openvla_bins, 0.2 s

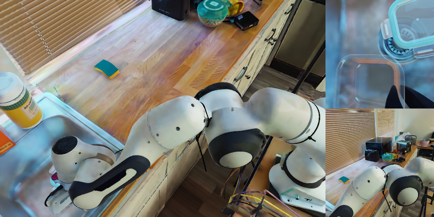R -301 348 873, -9 76 65, 61 -48 63, 9. Camera 984, 0 -57 -82

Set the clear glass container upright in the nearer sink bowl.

128 130 131 128 128 128 0
